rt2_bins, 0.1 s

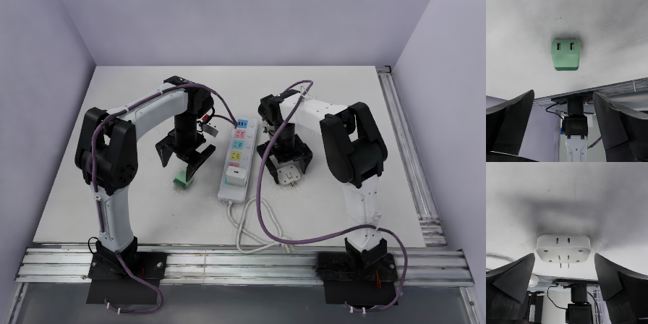R 271 -142 20, -17 -7 -98, 38 -92 0, 87. L 256 184 81, -23 15 -96, -55 -84 0, 87. Camera -148 -24 836, 49 2 -87, 1 -100 -2

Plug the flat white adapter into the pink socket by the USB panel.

0 128 128 128 128 128 128 0 128 128 128 128 128 128 0
